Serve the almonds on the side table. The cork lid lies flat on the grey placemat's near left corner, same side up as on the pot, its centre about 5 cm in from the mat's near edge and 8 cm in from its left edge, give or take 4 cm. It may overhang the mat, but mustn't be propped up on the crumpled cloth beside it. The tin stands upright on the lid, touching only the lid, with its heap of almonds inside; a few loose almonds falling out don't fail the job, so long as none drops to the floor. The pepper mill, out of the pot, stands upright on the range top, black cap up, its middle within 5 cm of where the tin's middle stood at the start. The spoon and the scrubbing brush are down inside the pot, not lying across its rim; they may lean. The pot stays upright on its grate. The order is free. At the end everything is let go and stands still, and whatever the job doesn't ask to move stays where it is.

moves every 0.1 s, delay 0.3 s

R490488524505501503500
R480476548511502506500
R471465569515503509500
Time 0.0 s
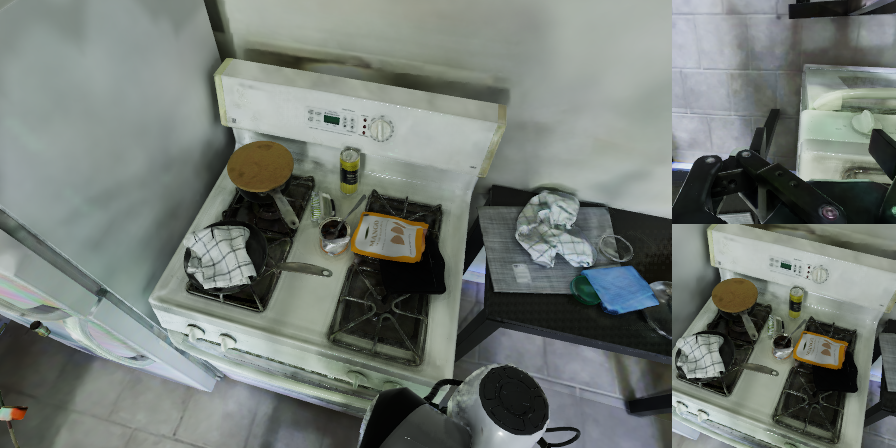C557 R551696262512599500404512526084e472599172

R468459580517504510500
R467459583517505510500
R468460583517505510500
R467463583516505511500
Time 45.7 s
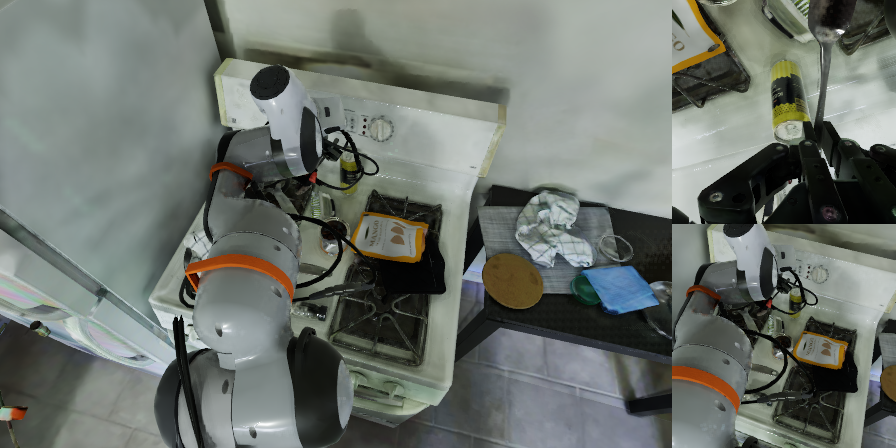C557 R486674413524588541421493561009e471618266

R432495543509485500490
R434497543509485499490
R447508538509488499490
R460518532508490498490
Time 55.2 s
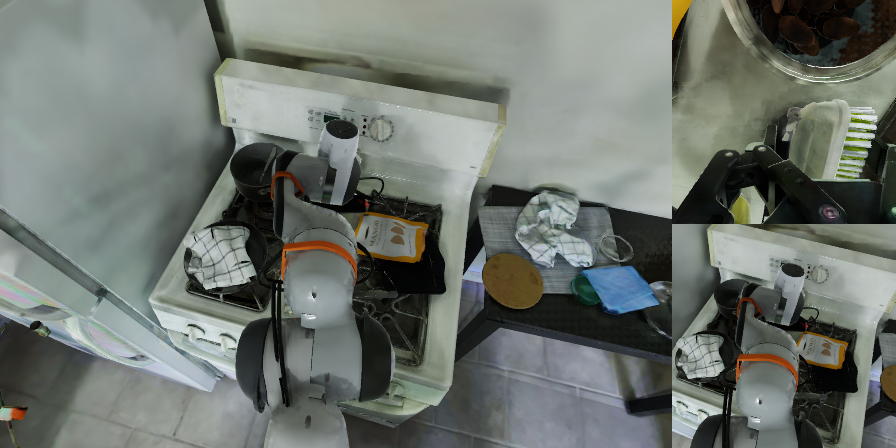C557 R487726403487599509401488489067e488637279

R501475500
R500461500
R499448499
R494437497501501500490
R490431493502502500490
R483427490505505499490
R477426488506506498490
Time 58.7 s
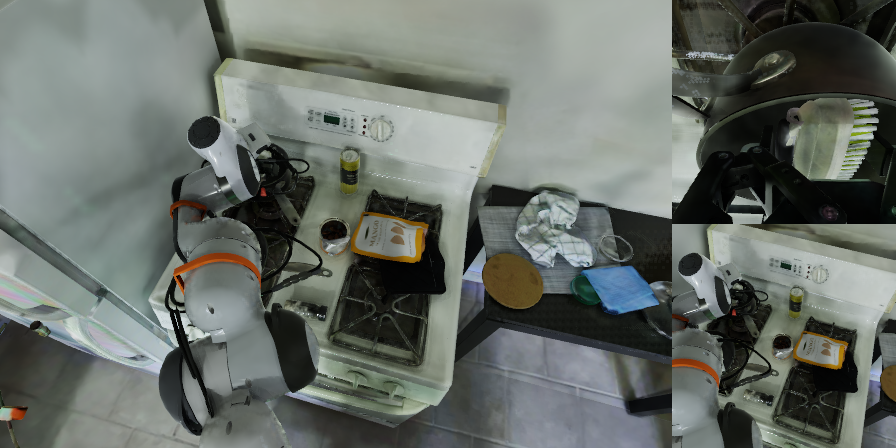C557 R442706425512587548402501522078e462639278

R502497497
R501499498
hold
R498502500
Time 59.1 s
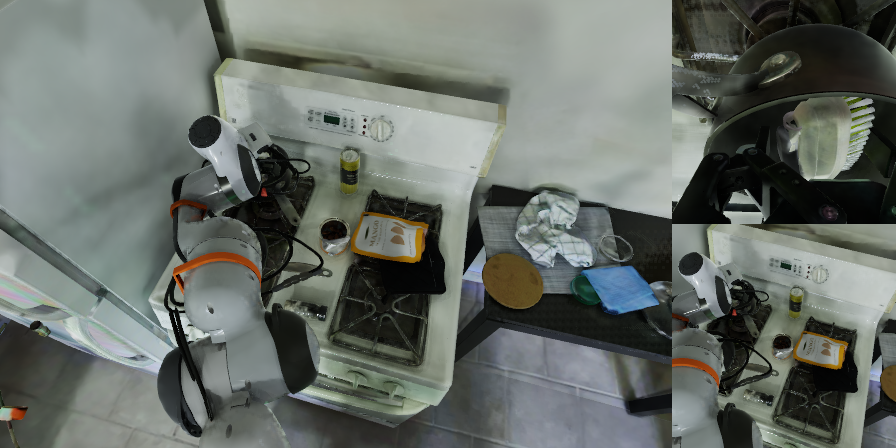C557 R443704424512587548403501523077e463638277

R498503500
R498502501
R499501501
hold
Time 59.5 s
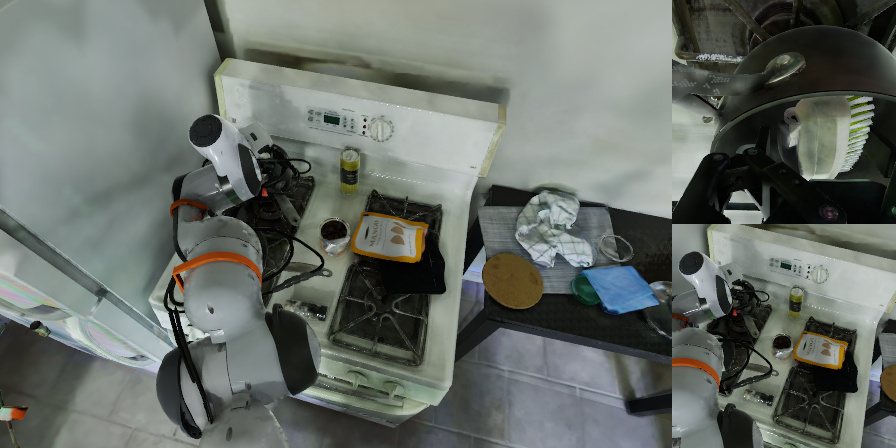C557 R443705424512587547403501523077e463637277

hold
hold
hold
hold
hold
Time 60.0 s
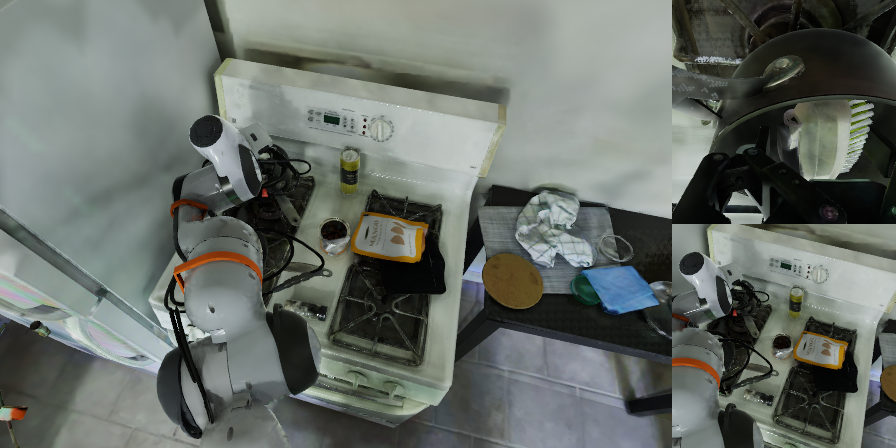C557 R443705423511587547403501522077e463637277

hold
hold
hold
hold
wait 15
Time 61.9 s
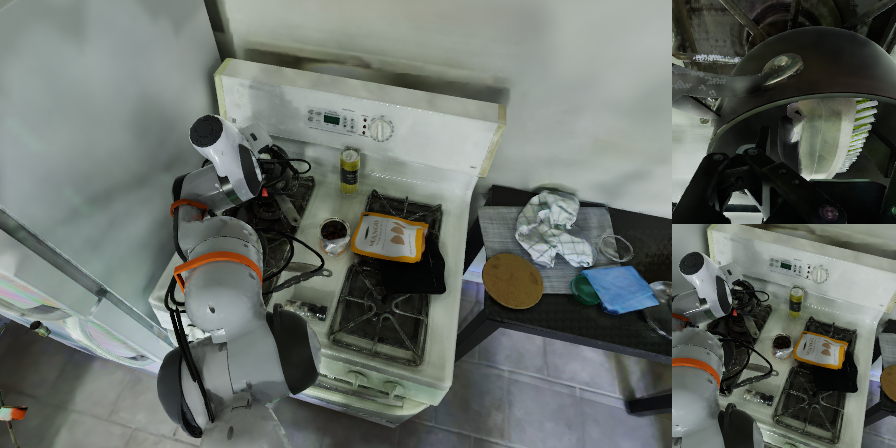C557 R443705424511587547402501522077e463637277

R500487500
R500473500
R502462499
R503457495
R520461482497492500492
R535467471496484499492
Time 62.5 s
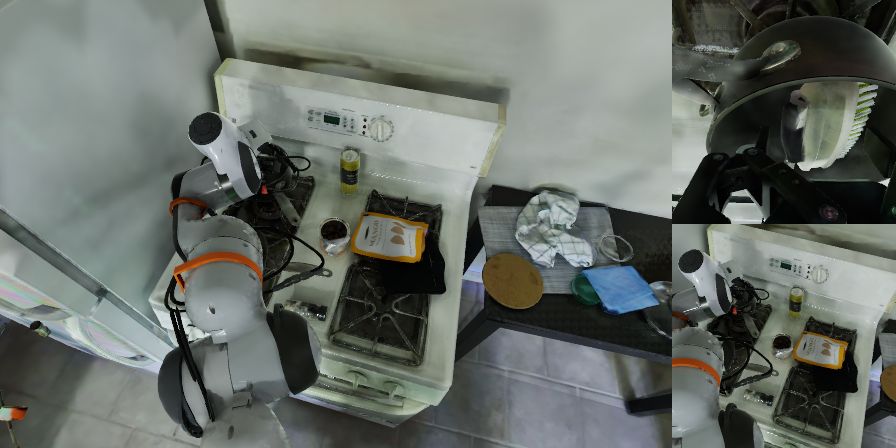C557 R443700425511586549402500522077e464636277

R553475457495477499485
R563479447495473500491
R564484438495470500485
R560488433495469499492
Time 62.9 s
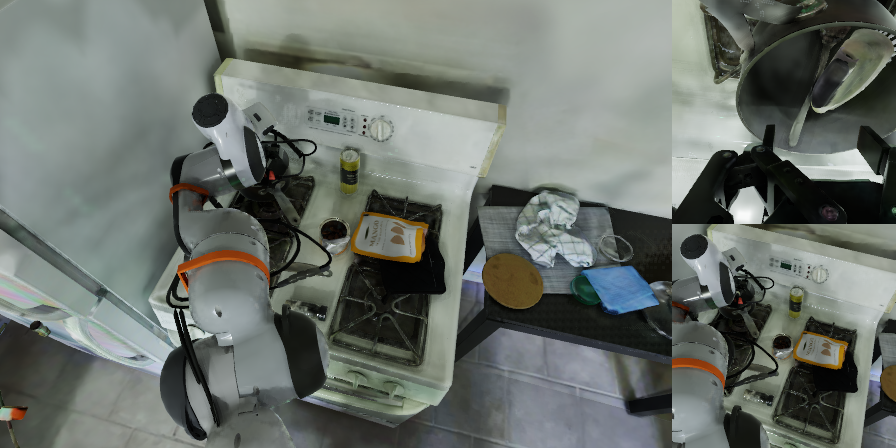C557 R451689424506587550400501510067e469630274

R554495431496470499488
R549501431496471498494
R545509433497472498491
R544514436497473498500
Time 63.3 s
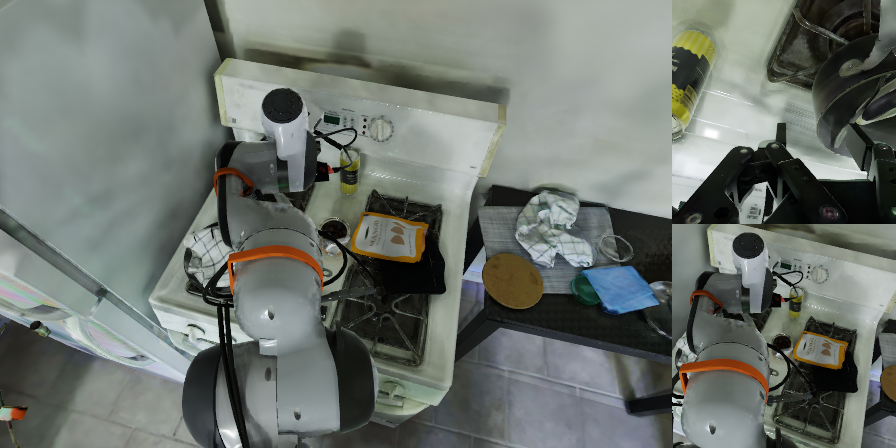C557 R473684413491588546402501480051e482616265

R543517437497474498493
R543518438496474499500
R543518438496474499492
R543517439496474499500
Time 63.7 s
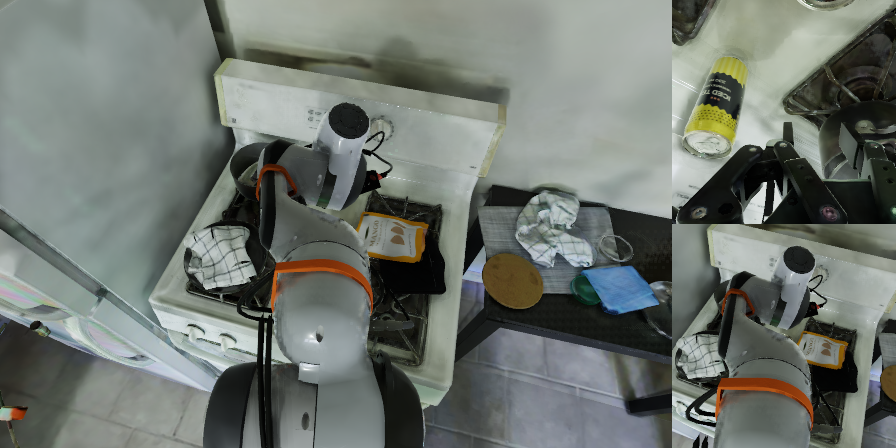C557 R490687399480589541411502454042e491609257

R527511453497482499500
R510505467498490499500
R495500478498495500500
R487498482498497500500
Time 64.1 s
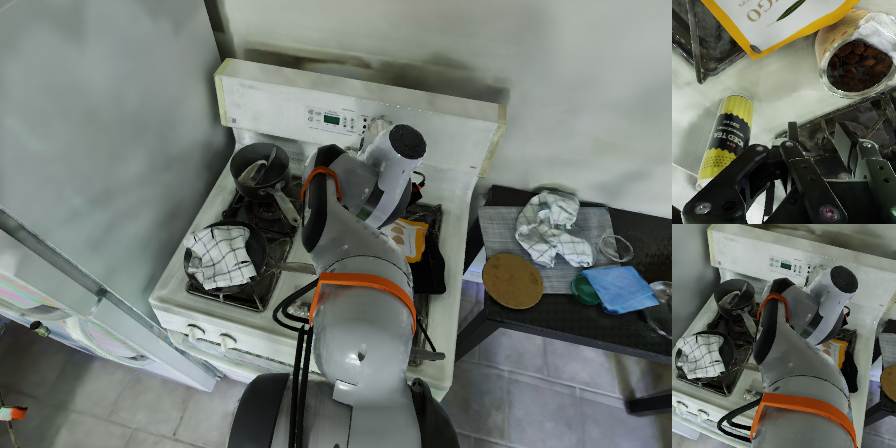C557 R506693386472590533425501434034e497606252

R489498483
R493499483
R496499485
R498499489
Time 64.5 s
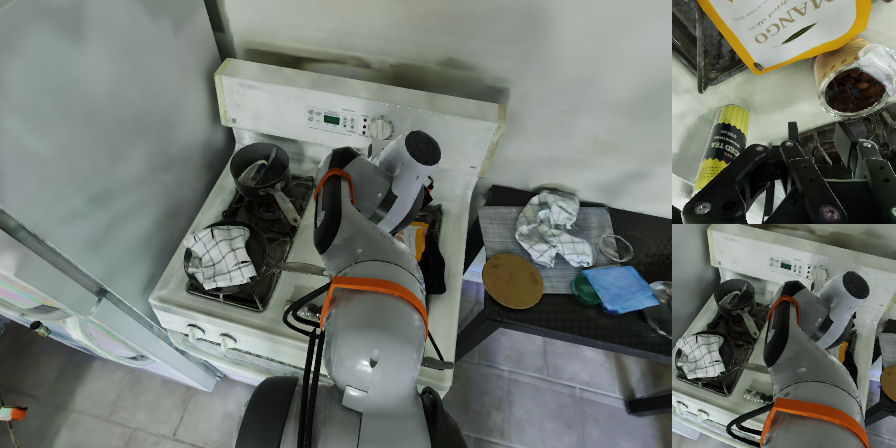C557 R505693384471590532428501431034e498605250

R499500494
R501500498
R502501501
R502501503
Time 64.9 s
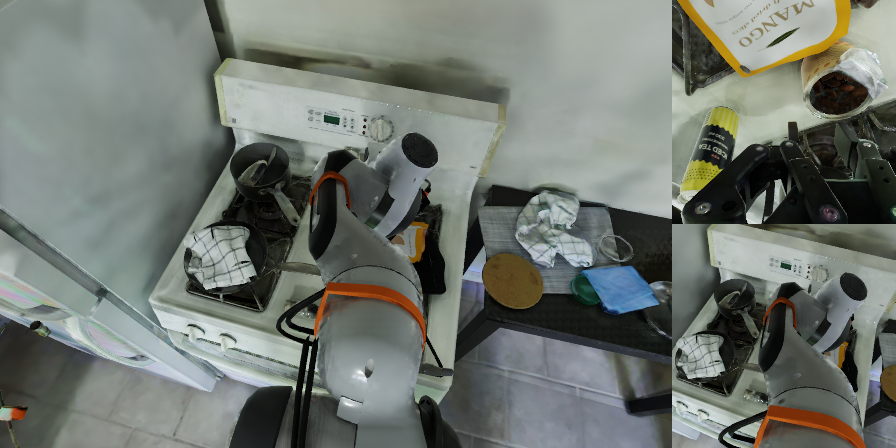C557 R504692380471591531429501430034e497604248

R502501503
R501501503
R501501503
R500501503
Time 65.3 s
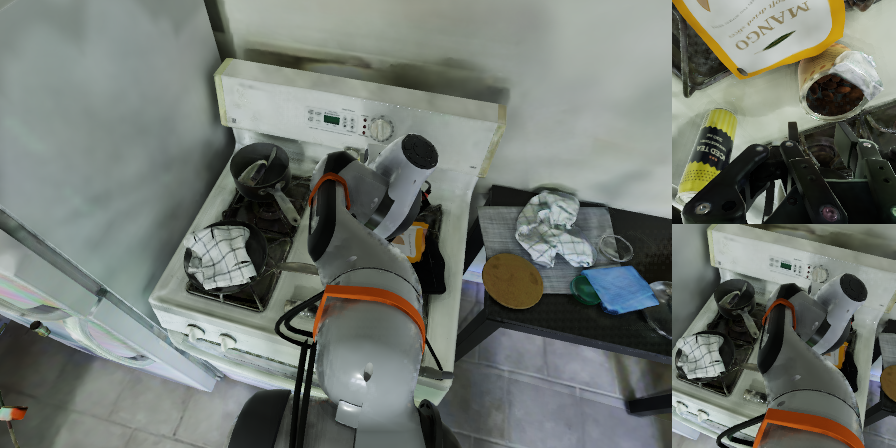C557 R504692380471591530428500430034e497603248

R500501503
R500501503
R500501503
R500501503
R500500503
R500500503
R500499503
R500499503
hold
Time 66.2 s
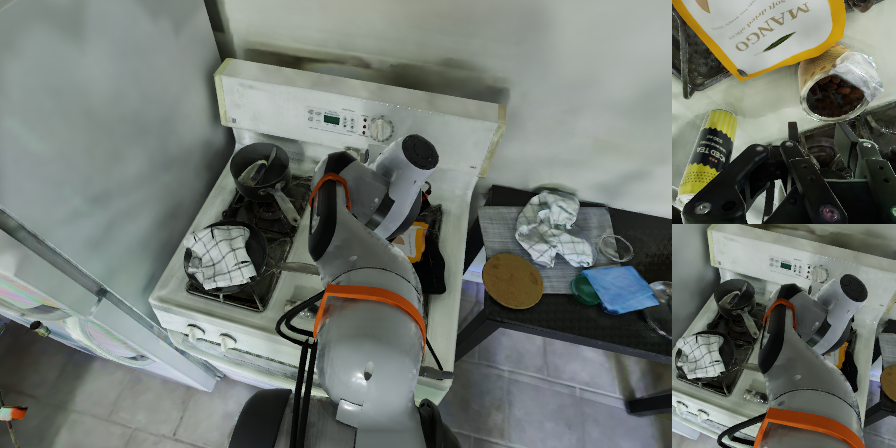C557 R504693380471591530428500430034e497603248

hold
hold
hold
hold
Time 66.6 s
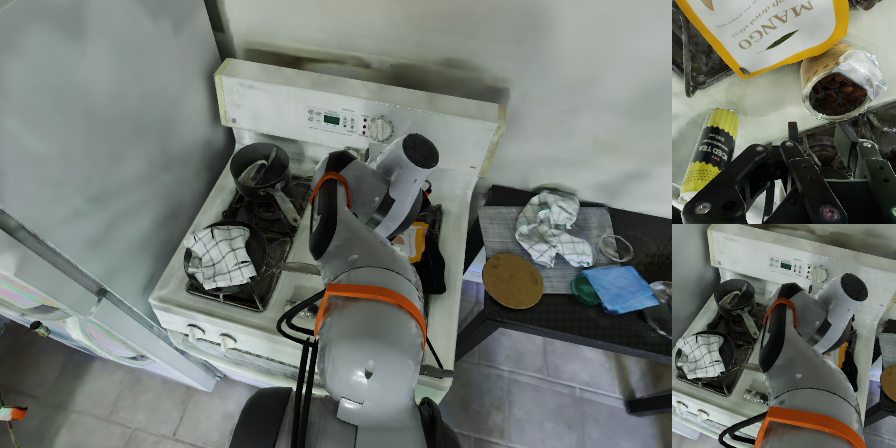C557 R504692381471591531428500430034e497604248

R497512502
R494524505
R492534507500501500500
R492540510
R493539510
R494535508501502499500
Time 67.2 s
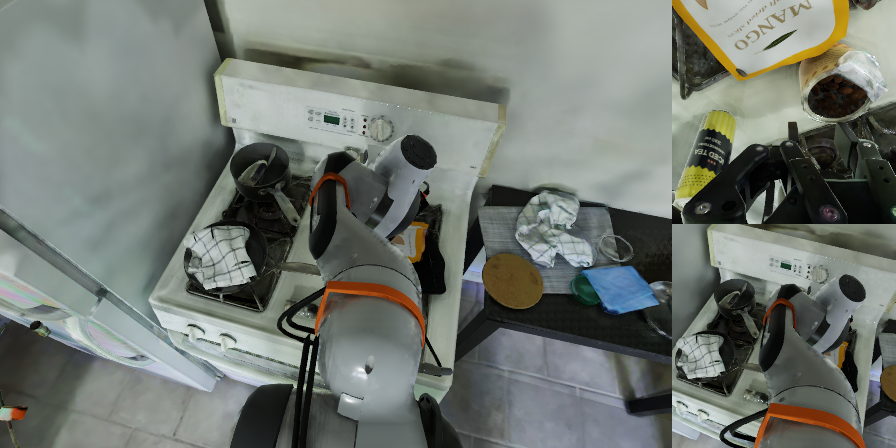C557 R503697381470591529429499430034e497605250

R496528506
R497523505
R498521504
R498520503
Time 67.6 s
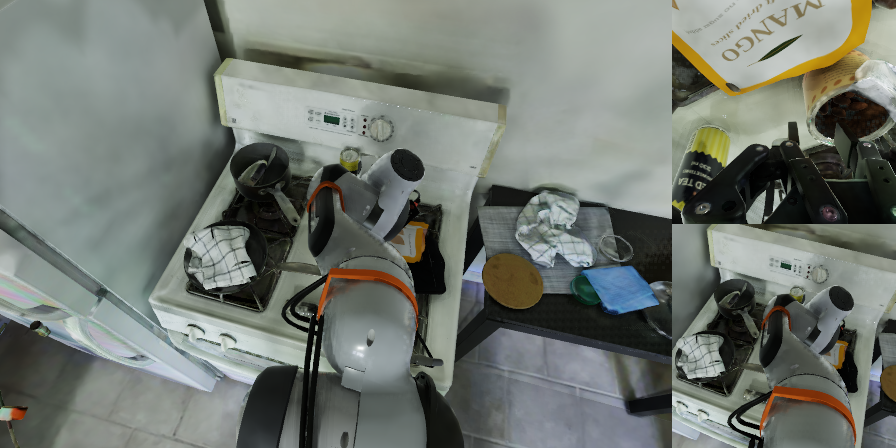C557 R501708384470591529428499430034e498609255

R498514502
R499508501
R499503500
hold
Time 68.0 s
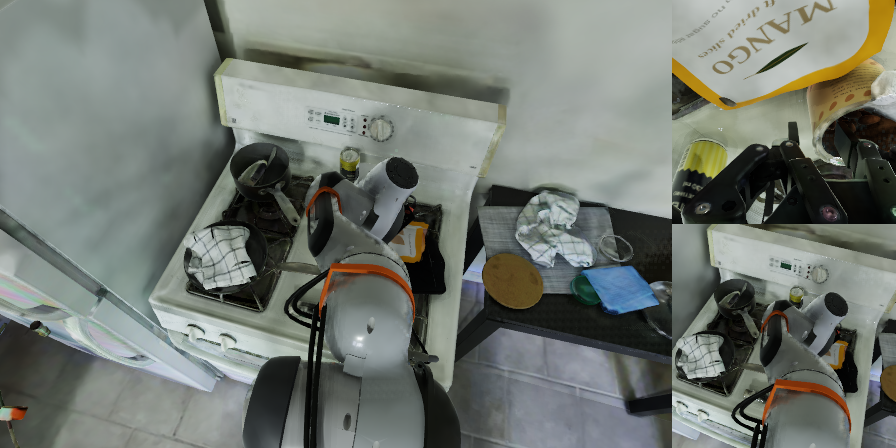C557 R500714385471591529428499431034e499611258

R499500499502500499466
R498500498501500500466
R499500497500500500469
R500499496500500500479
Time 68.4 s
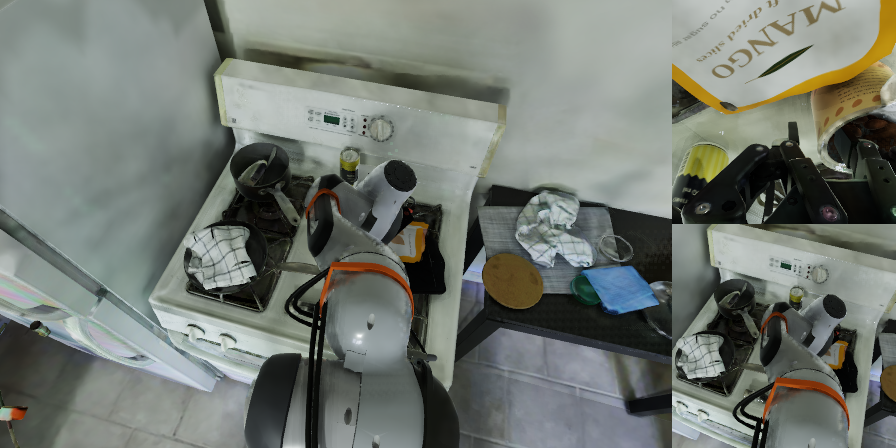C557 R500715386471591530427500431031e499611258

R501498497500500500488
R501498497500500500493
R501498497500500500493
R501498498500500500493
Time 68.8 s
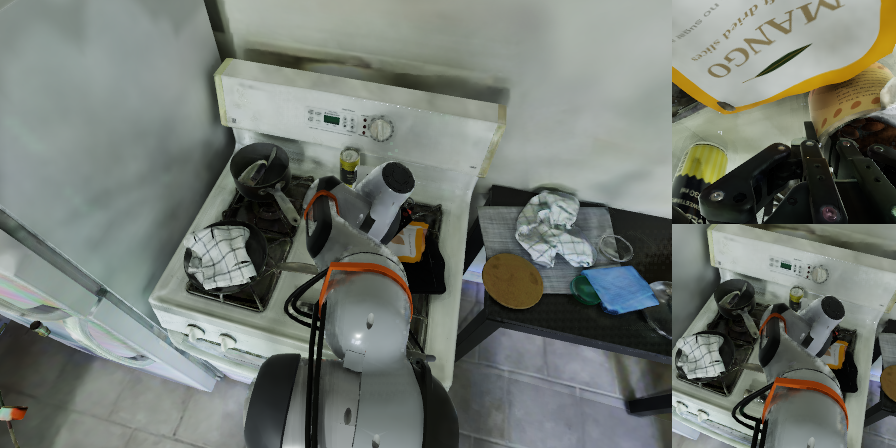C557 R500716386471591531427500432007e499611258

R501498499
R501498500
hold
hold
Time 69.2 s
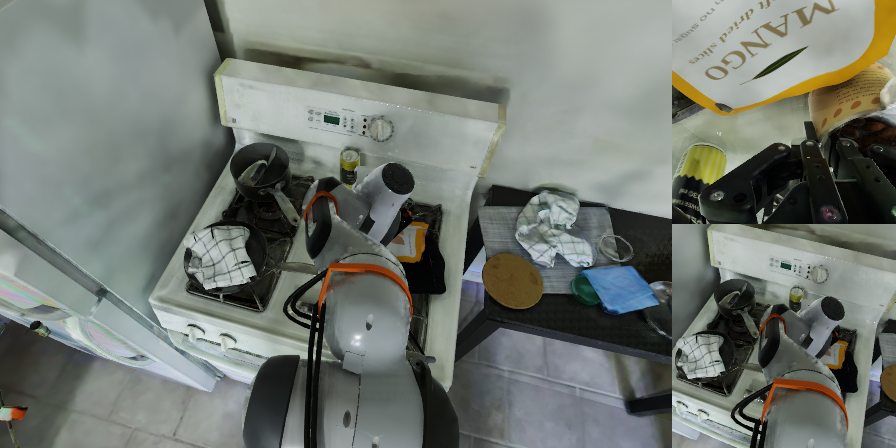C557 R500715385472591531427500432007e498611258

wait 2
R498491508
R497482517
R497468523
R497459527
R499447525
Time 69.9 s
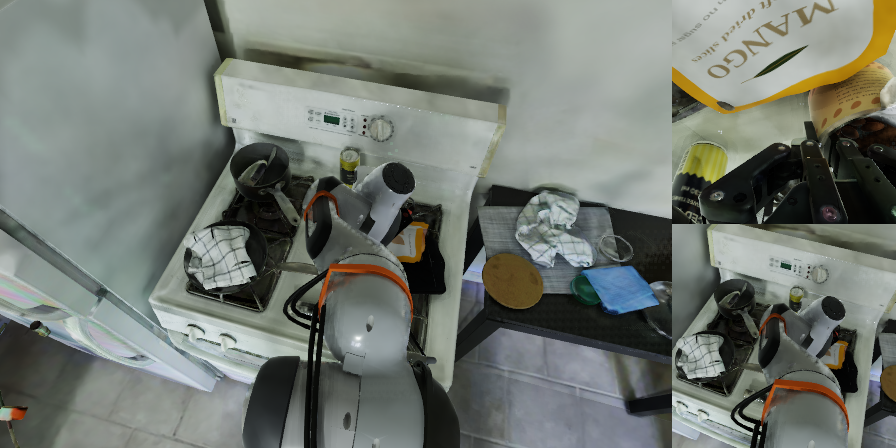C557 R500714386472590532427501431007e498611258

R500440523497502499493
R516446512497509499493
R532454502497515499493
R554470488496524498493
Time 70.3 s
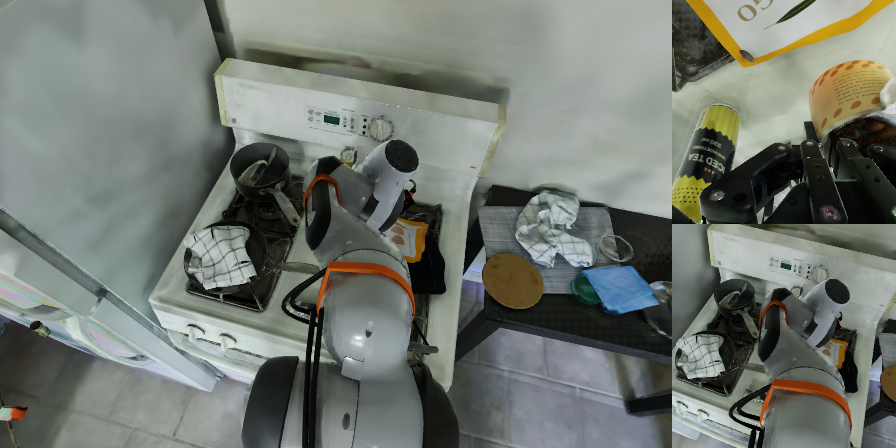C557 R499699392470590533428501431007e498610257

R570482478496530498493
R579490470496534499493
R581493466497537499493
R580493465497538499493
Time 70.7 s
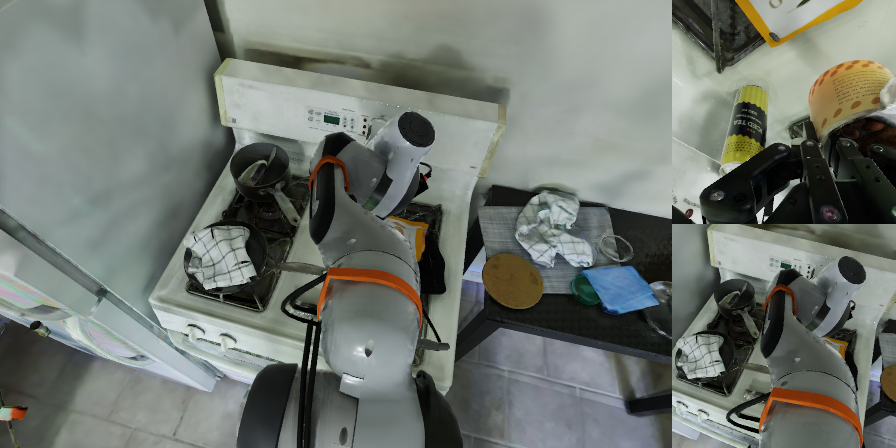C557 R510685393476589538416501445007e498607253

R578491465497538498493
R576490466498537498493
R576489467498537499493
R576492468499537499493
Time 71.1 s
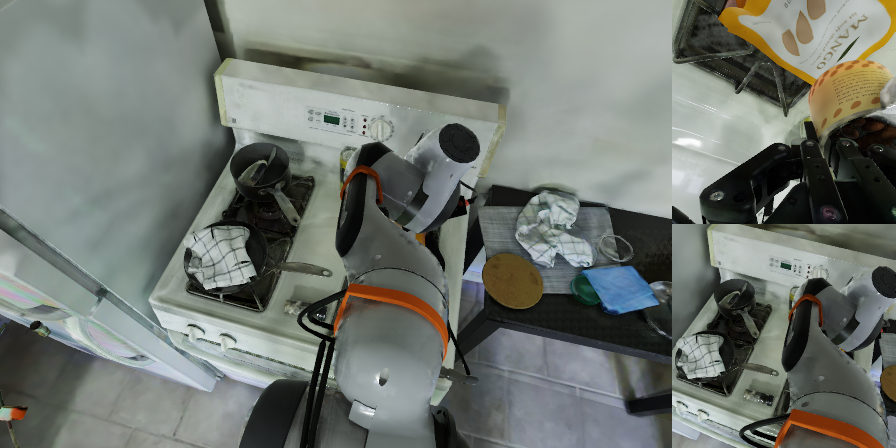C557 R536683383490590542402499479007e499603247

R577495470499536499493
R576501473499534499493
R575507477499532499493
R575515481499529499493
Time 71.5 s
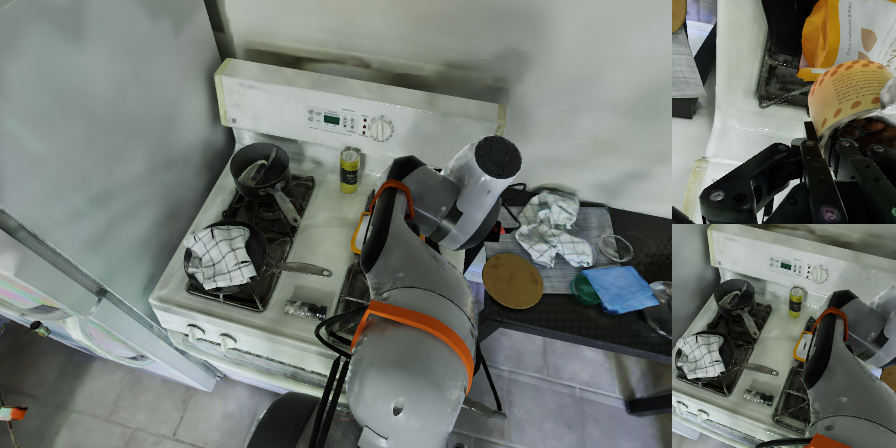C557 R560679373506591542401499515007e501601243

R576522486499527498493
R577532492498524498493
R579538498498522498493
R580543503498520497493
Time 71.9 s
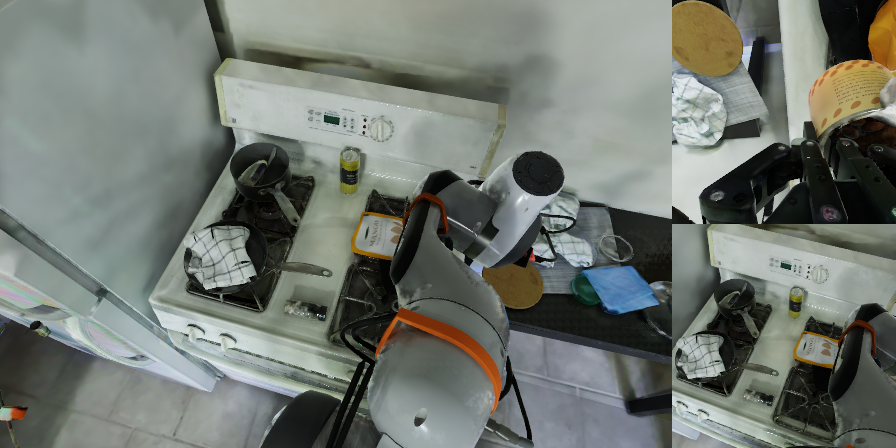C557 R581681364517591539410498543007e504602243

R581546506499518497493
R579548507499517497493
R578549508499517498493
R572551510500515498493
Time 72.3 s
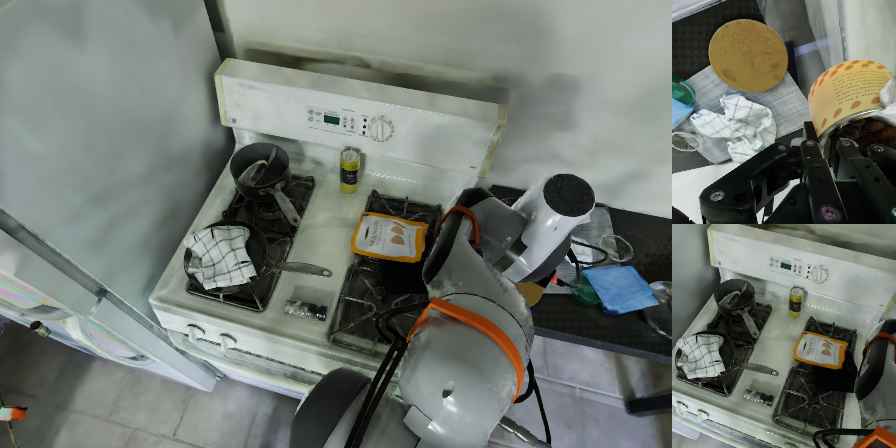C557 R603692358524591533421499561007e511609249

R567552513500513498493
R558556515500510498493
R551560516500508498493
R541564518500506498493
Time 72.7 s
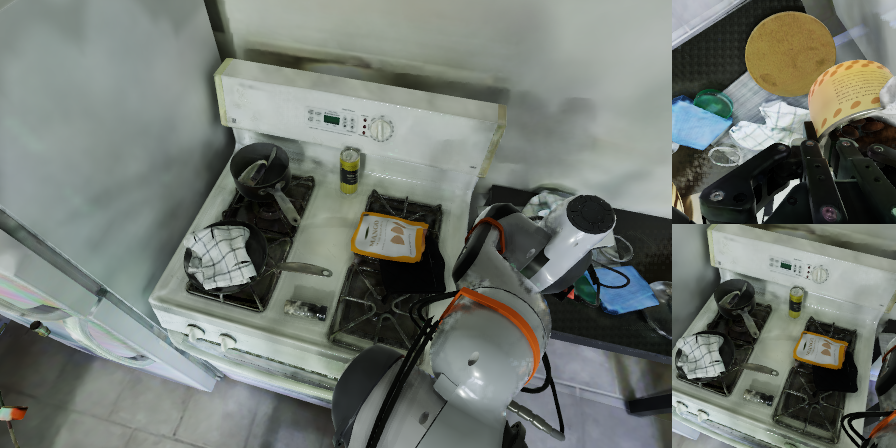C557 R623707355529591529430499572007e521621256

R534567519501504498493
R527568520501502498493
R524567520
R518557519
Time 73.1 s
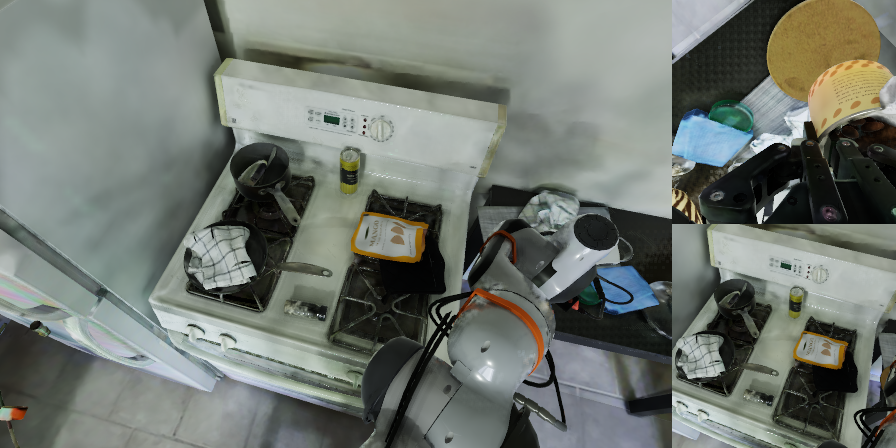C557 R635724355531592526435500576007e529635262

R513547517
R508538516
R505533515
R503522514
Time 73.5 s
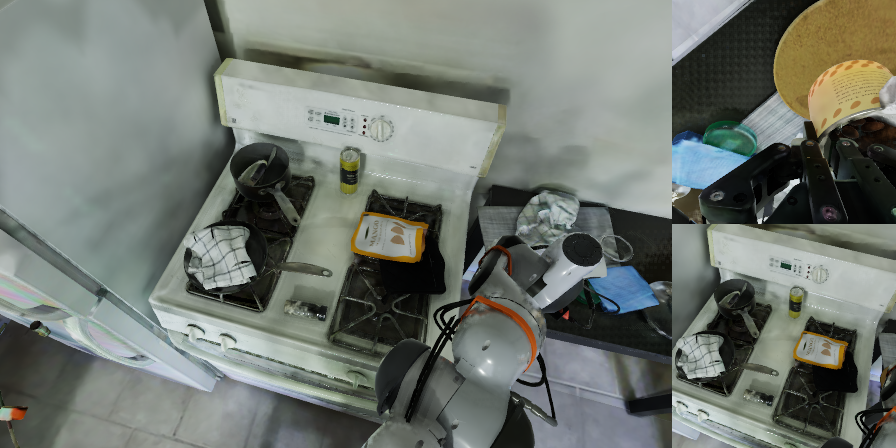C557 R640742356531592525436500577007e534648265

R502515513
R502508512
R501505511
R500505510
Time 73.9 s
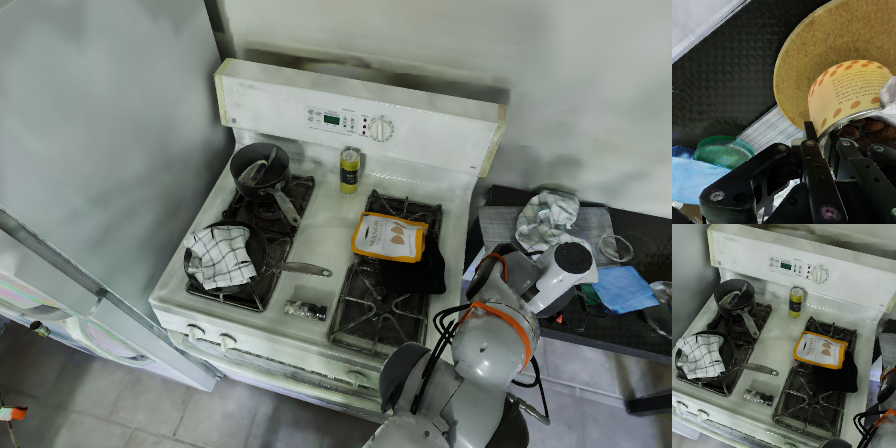C557 R641749357531591526436501576007e536655266

R500506509
R499507508
R500505506
R500502503
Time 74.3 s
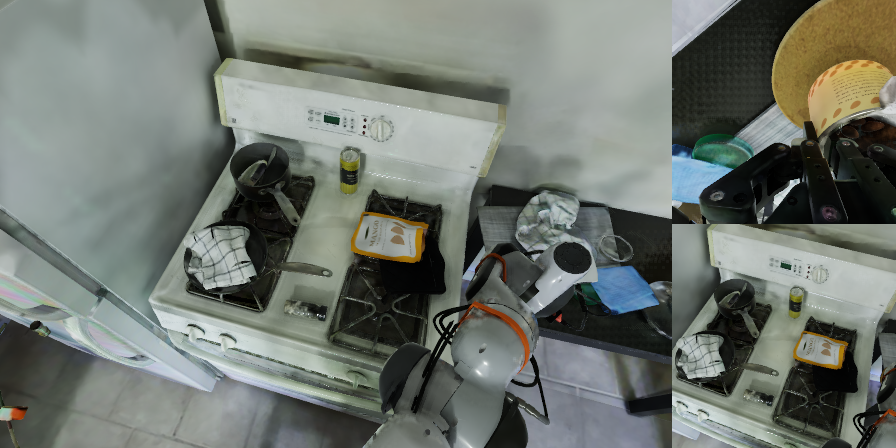C557 R641749358532591527436500577007e536656266

hold
hold
R500498498
R499499497
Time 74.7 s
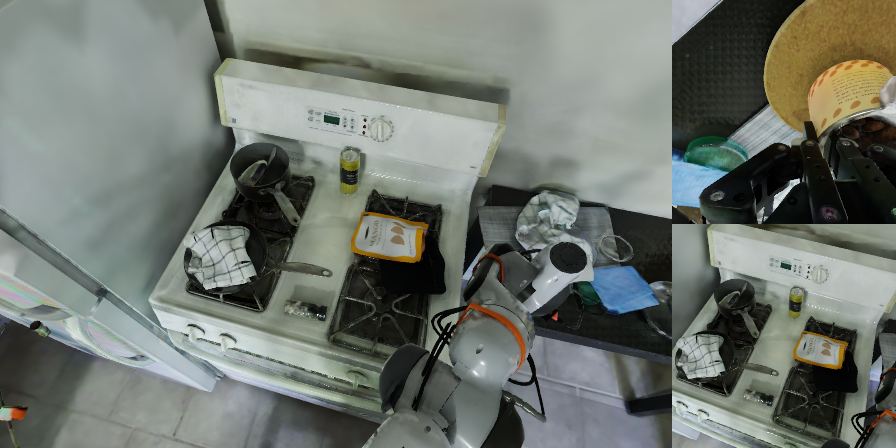C557 R641751360532591527436500577007e537659266

R499500497
R499500497
R499500497
R500499498
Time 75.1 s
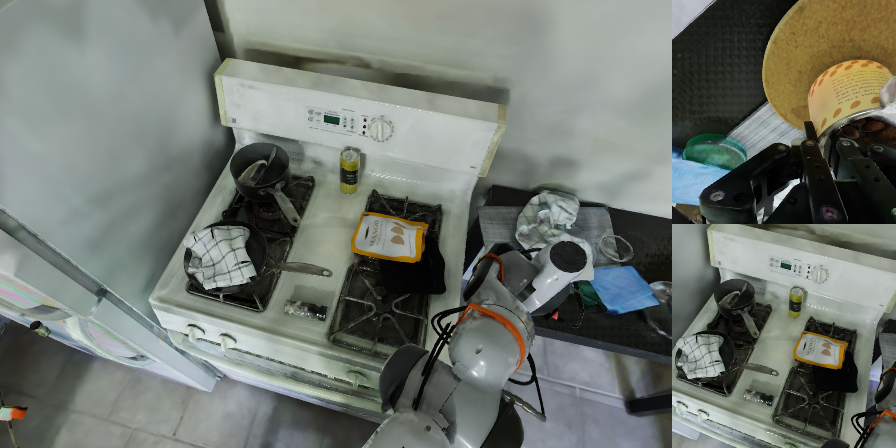C557 R641750361532591528436500577007e537659266

R500499498
R500499498
hold
hold
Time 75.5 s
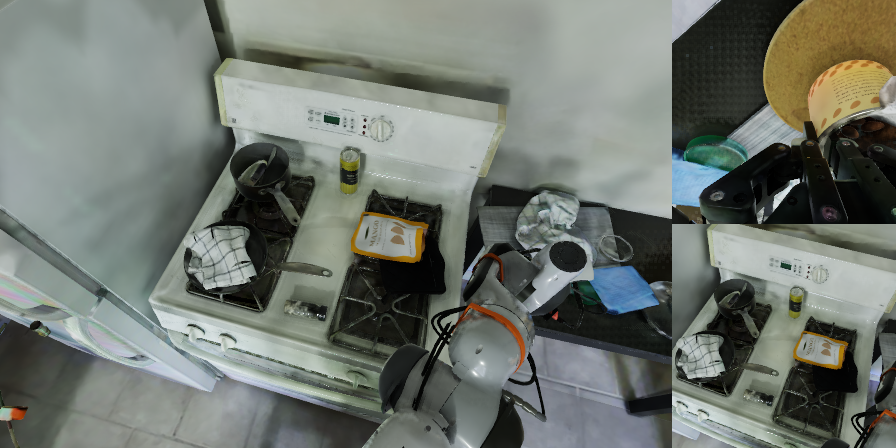C557 R641751360532591527436500577007e537659266

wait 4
R499502500
R499505499
R499507500
R499509500
R499509500
R499508500
R500507501
R500506502
R500506502500500499525
R500506502500500499525
